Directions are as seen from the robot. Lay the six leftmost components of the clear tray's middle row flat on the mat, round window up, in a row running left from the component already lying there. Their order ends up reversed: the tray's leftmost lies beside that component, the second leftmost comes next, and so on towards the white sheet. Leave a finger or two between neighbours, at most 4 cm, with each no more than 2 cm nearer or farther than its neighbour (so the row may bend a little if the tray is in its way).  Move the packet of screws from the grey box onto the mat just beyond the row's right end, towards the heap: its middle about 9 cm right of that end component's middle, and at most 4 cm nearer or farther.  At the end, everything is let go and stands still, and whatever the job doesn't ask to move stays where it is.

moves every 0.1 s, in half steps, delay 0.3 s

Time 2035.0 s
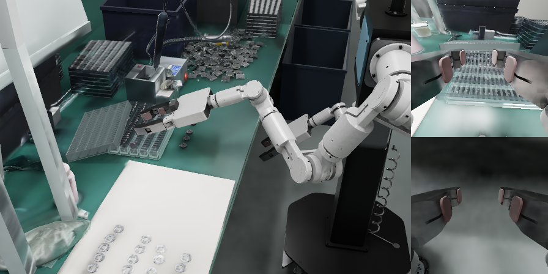C536 R577900771427567515520499598101e710772723 L442772644411543514515499599079e578760564 E500528

L507496525502498487512
L509498527501496485500
L508492531501498485500e462446526
L505494524502498489500e461450508
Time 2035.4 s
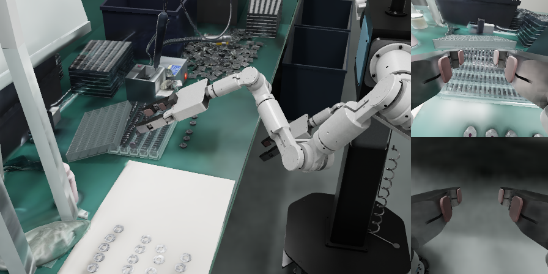C536 R577900771427567515520499598101e710772723 L444772649416552513513497599089e572752570 E500528

L504492522500498490511
L507496523499498486512
L509498527501498485500e472442524
L506492529503498485500e467434519
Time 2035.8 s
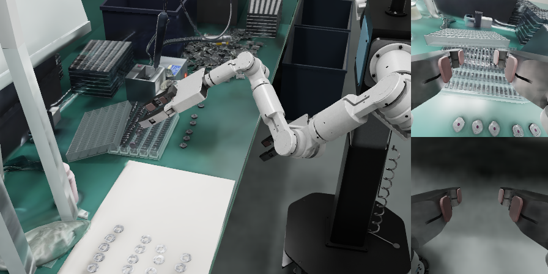C536 R577900771427567515520499598101e710772723 L446772654421560511510495599096e566742577 E500528

L501492516500498490500
L507502513499496484505
L515512513499496474506e473414526
L510504510500498482500e469426506
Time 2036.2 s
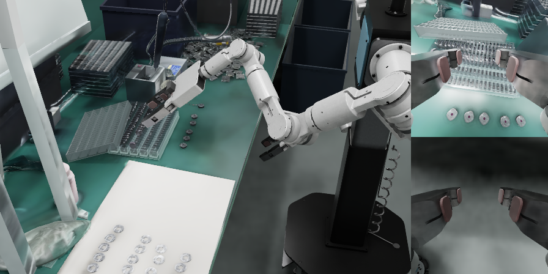C536 R577900771427567515520499598101e710772723 L448772660429570510508493599099e561728582 E500528

L500502500499498494500
L502516498499498494500
L502512500
L500506500e489490486
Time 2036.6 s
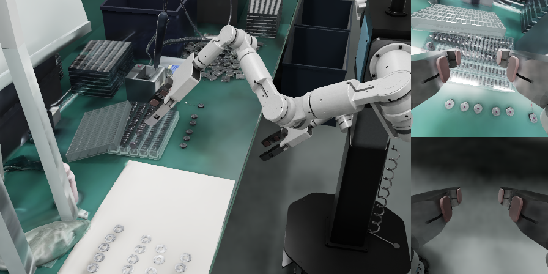C536 R577900771427567515520499598101e710772723 L450774661438578509505493600100e558719585 E500528

L500508500e487492484
L497506496
L500508500
L505504503
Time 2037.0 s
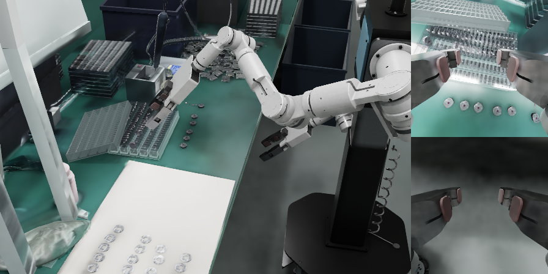C536 R577900771427567515520499598101e710772723 L450776661439579509505493600101e557717585 E500528

L511502504
L511500506
L511502506
L511502506
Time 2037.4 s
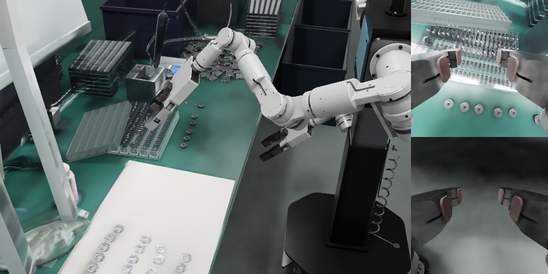C536 R577900771427567515520499598101e710772723 L450776661438578508505493600101e557717584 E500528

L511502506
L509502506
L507502505
L509502504e497498495
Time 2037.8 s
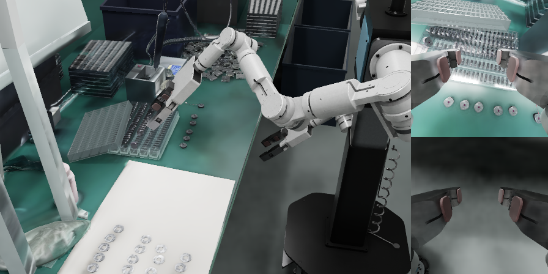C536 R577900771427567515520499598101e710772723 L452776662438578508505494600101e557718585 E500528

L507502505e495498495
L505502503
L507502503
L507502503
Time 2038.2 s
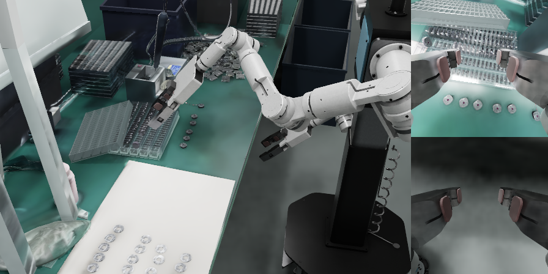C536 R576900771427567515520499598101e710772723 L453776663438578508505494600101e557718584 E500528

L500500502
L496500501
L496492501
L494484501
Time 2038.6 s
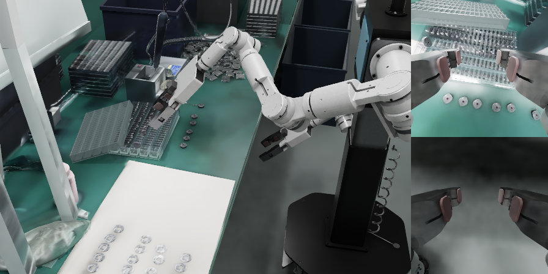C536 R576900771427567515519499598101e710772723 L454776663438578508505494600101e557717584 E500528

L496488501
L498496500
hold
hold
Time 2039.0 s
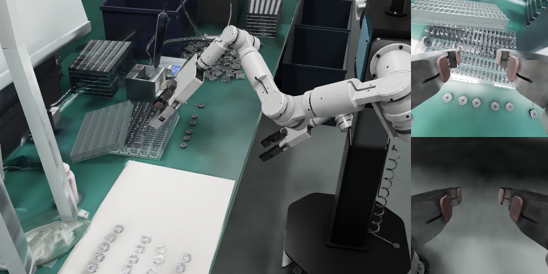C536 R576900771427567515519499598101e710772723 L454775663439579508504493600101e557717585 E500528

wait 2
L496494491499502506500
L491486483500504510500
L490488480500502510500
L489488478498502511500
L493490483500502508500
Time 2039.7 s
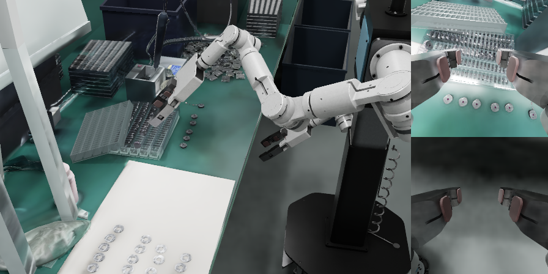C536 R576900771427567515520499598101e710772723 L453773662436576509506493600101e557718582 E500528

L490496480499502506500
L487500476499502506500
L487500474500502508500e508536478
L489500474500502508500e511538482
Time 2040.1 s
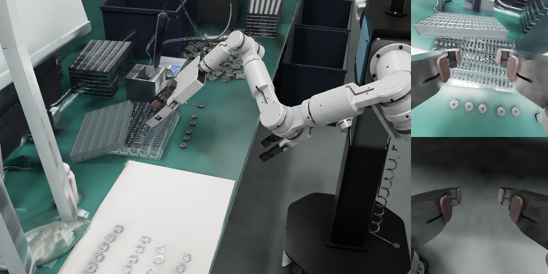C536 R576900771427567515520499598101e710772723 L450771657431572510508494600101e556725576 E500528

L491504473501500506500
L489502474499500506500
L491502484
L493502483501500504500
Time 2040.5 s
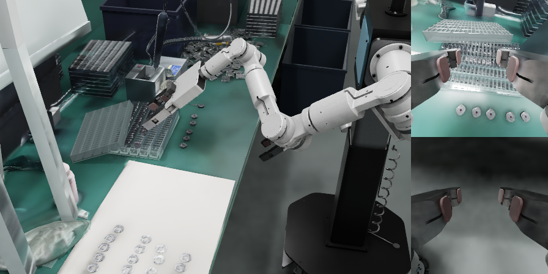C536 R576900771427567515520499598101e710772723 L448771652427568510509495599101e557729572 E500528

L492500479501502506500e516534487
L493504477499500506500e518538490
L496508480501500504500
L495504485501500504500
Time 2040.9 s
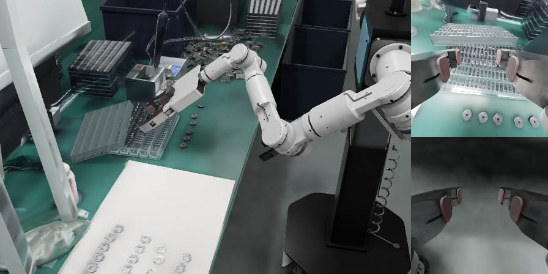C536 R576900771427567515520499598101e710772723 L445770648424565510510496599101e557733567 E500528

L495502485499500504500
L495502487501500504500e515524495
L496502489e518526498
L498506490500500502500
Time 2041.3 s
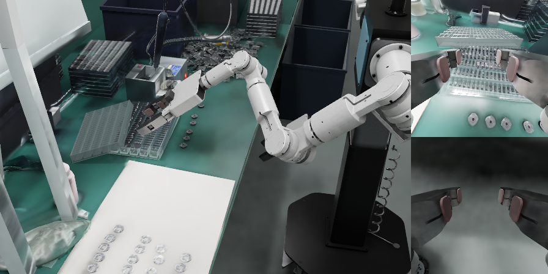C536 R576900771427567515520499598101e710772723 L444771644422562510510496599101e560739564 E500528

L498502492
L498502490500500502500
L496502493
L498502492500500502500e514518499
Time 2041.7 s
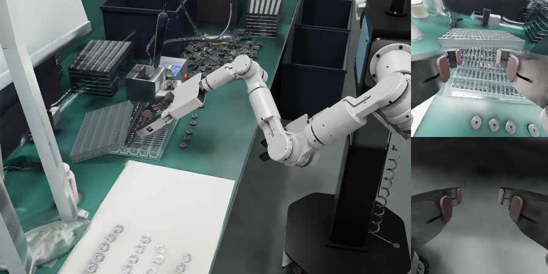C536 R576900771427567515520499598101e710772723 L444771642421560511510496599101e562742563 E500528

L499502494e516520501
L499504494500500502500
L499500496
L499502494
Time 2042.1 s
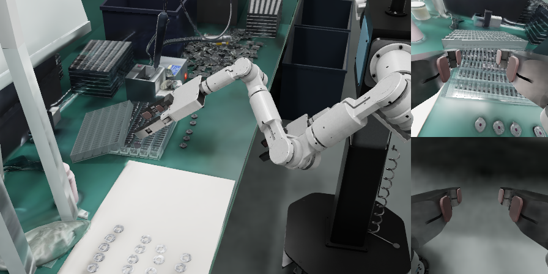C536 R576900771427567515520499598101e710772723 L443772640420559511510496599101e563744562 E500528

L499502494500500502500
L499502494
L499502494
L497500495500500502500e511512502
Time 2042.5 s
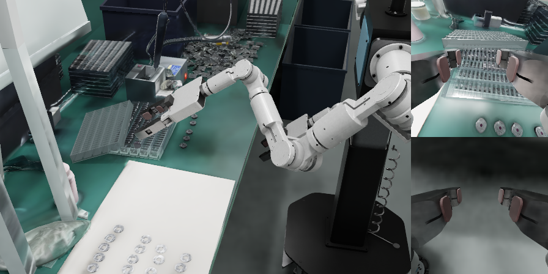C536 R576900771427567515520499598101e710772723 L443772640419558511511496599101e564746561 E500528

L497500496e513516504
L501504494
L499502496500500502500
L499502496
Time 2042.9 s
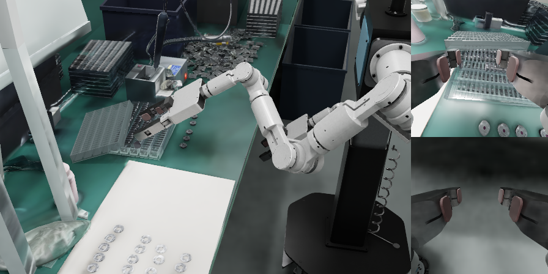C536 R576900771427567515520499598101e710772723 L442772638419557511511496599101e565748560 E500528

hold
hold
hold
hold
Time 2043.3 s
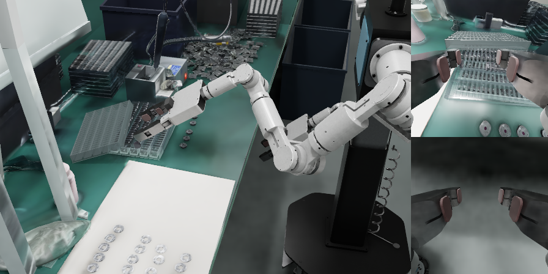C536 R576900771427567515520499598101e710772723 L442772638418556511511496599101e566749560 E500528

L500502500
L502504500500500502500
L502504500
L502506502500500502500
L502504500
L504506499500500502500
L502504502e515514505
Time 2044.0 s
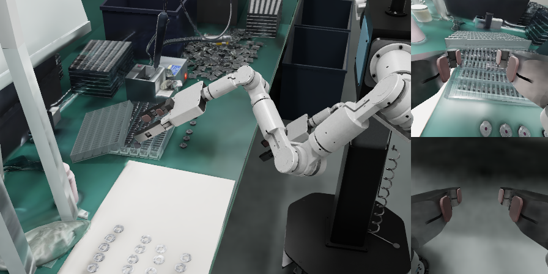C536 R576900771427567515520499598101e710772723 L442773638417555512511496599101e567750560 E500528

L502506502498500502500e516516507
L505506503
L502506502
L500504500
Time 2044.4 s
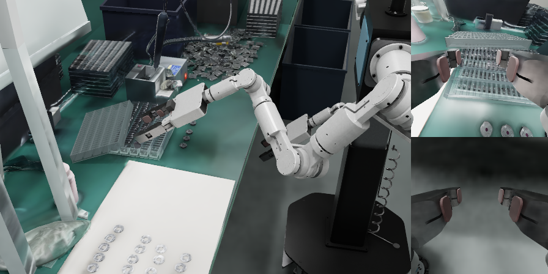C536 R576900771427567515520499598101e710772723 L443773638416553511511496599101e569752560 E500528

L500504500
hold
hold
hold
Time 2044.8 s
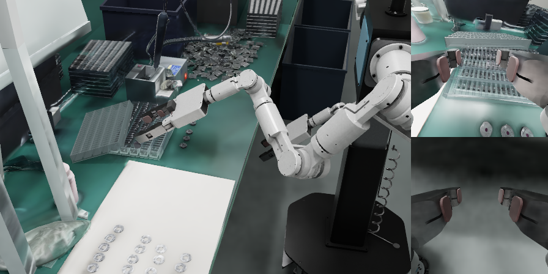C536 R576900771427567515520499598101e710772723 L443774638416553512511496599101e570753560 E500528

hold
L500502502
L501502504
L501502504
L501502504
L500502502
L498504502
L498504502
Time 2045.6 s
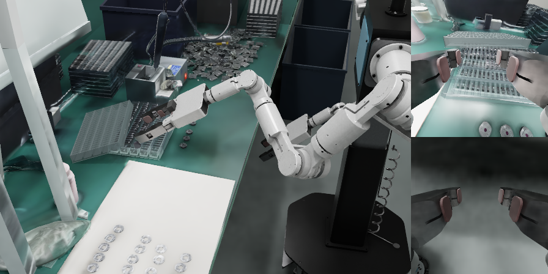C536 R576900771427567515520499598101e710772723 L443774638416553512511496599101e570753560 E500528

L498504500e508508500
Le508508500
hold
hold
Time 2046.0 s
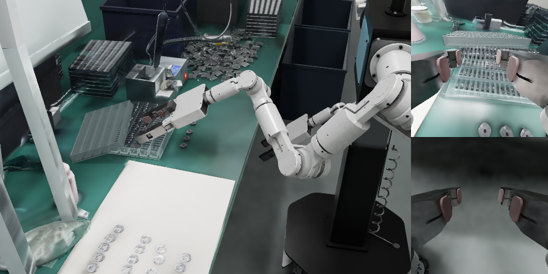C536 R576900771427567515520499598101e710772723 L443775639416553512511496599101e570753560 E500528

hold
L500496500
L500492500502500498500
L500492498500500490500
L497492496497500482500
L494488499498500482500
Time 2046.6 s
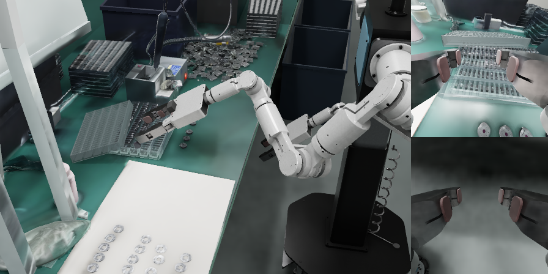C536 R576900771427567515520499598101e710772723 L443775639416554512512496599101e569752562 E500528

L494490499498500482500
L496494501498500488500e464452501
L495494503498500492500e468456492
L493498497498500490500
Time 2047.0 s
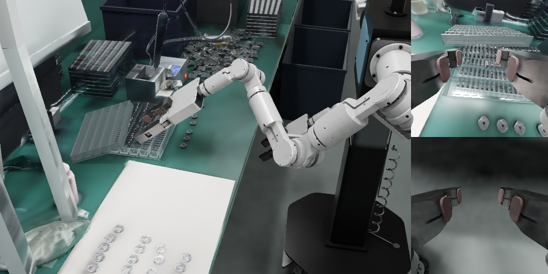C536 R576900771427567515520499598101e710772723 L443775638425565511511496599101e564745565 E500528

L493500497498500488500
L496498499499500494500
L498498500e487484486
L500504500e486488482
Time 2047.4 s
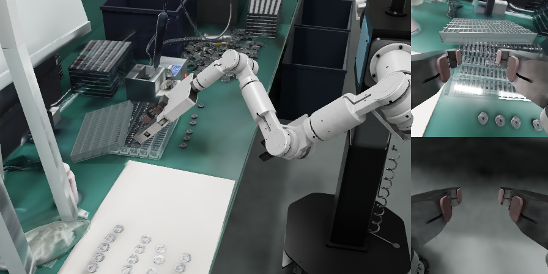C536 R576900771427567515520499598101e710772723 L442775638431571510511497599101e559737566 E500528

L497500496
hold
hold
hold
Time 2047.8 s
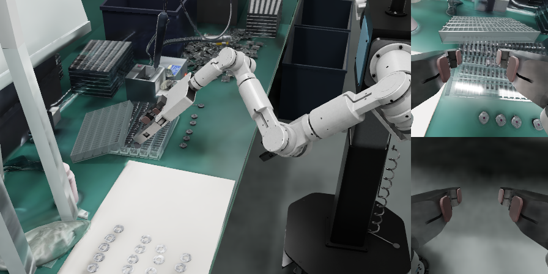C536 R576900771427567515520499598101e710772723 L442776638431572510511497599101e557734565 E500528

hold
L498502500
L496502499
L496502501
L496502503
L496500501e490488492
L496500501e490486492
L496498499
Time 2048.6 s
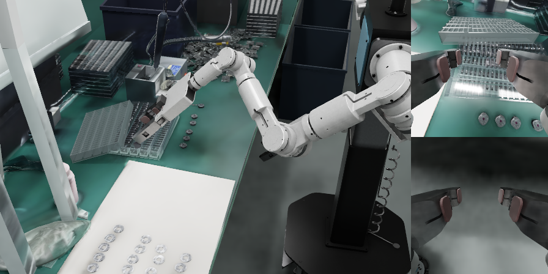C536 R576900771427567515520499598101e710772723 L441775639431572510511497599101e556733565 E500528

hold
hold
hold
hold
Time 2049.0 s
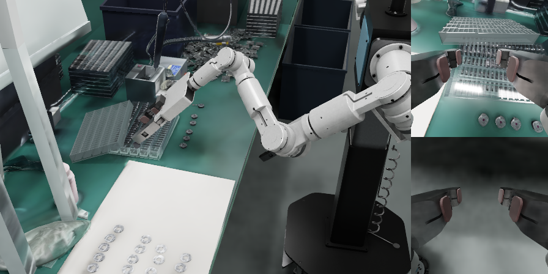C536 R576900771427567515520499598101e710772723 L441775638431572510510496599101e556732564 E500528

hold
L498498500
L496496501
L498496500
L498496500
L498496500
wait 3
